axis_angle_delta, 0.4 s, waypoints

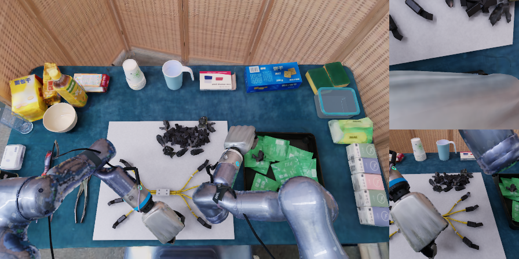R 455 -175 85, 0 0 -100, 99 -16 0, 62, tips -27 81 129, -38 134 140, -48 81 99, -53 75 77, -67 75 62. L 217 58 60, -1 0 -100, -80 -60 1, 42, tips 0 86 125, 16 123 148, 21 86 90, 34 80 75, 51 84 68. Camera 222 -29 840, 37 1 -93, 1 -100 0

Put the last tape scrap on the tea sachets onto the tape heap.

right position: -0.7 -3.3 -0.4; rotation: 0.02 -0.02 -1.00 16.1; gripper: 6.2; thumb: 0.0 0.0 0.0; index: 0.0 -0.1 0.0
left position: 0.0 0.0 0.0; rotation: 0.38 -0.83 0.40 0.2; gripper: 3.2; thumb: 0.0 0.0 0.0; index: 0.0 0.1 0.0
